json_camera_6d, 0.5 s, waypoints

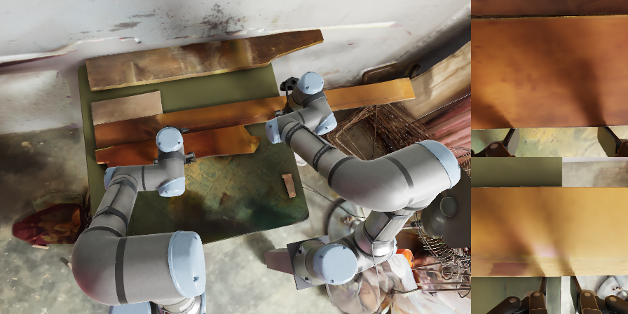R 207 -150 1339, -10 28 96, 98 -16 15, 30. L -225 34 1253, -11 28 95, 97 -18 16, 88. Camera 1239, 10 -27 -96
{"right": {"position": [0.207, -0.150, 1.339], "rotation": [-0.197, -0.947, 0.253, 0.975, -0.163, 0.150], "gripper": 0.030}, "left": {"position": [-0.225, 0.034, 1.253], "rotation": [-0.214, -0.944, 0.250, 0.971, -0.177, 0.160], "gripper": 0.088}}

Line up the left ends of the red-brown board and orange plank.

{"right": {"position": [0.204, -0.165, 1.343], "rotation": [-0.197, -0.947, 0.253, 0.975, -0.163, 0.149], "gripper": 0.030}, "left": {"position": [-0.230, 0.017, 1.257], "rotation": [-0.214, -0.945, 0.248, 0.971, -0.177, 0.161], "gripper": 0.087}}
